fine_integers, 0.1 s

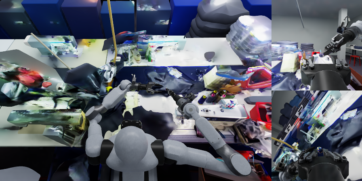R 478 -273 348, 83 32 -45, -15 -65 -74, 18. L 490 -230 342, -17 -98 7, -98 17 4, 62. Camera -144 -17 1298, 54 0 -84, -1 -100 0
47768,-27313,34751,-21261,6726,-10703,1847,48974,-22962,34219,10567,-12028,10765,6190

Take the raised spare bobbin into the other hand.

47776,-27315,34751,-21265,6731,-10701,620,48727,-24466,34360,10574,-12037,10778,4385
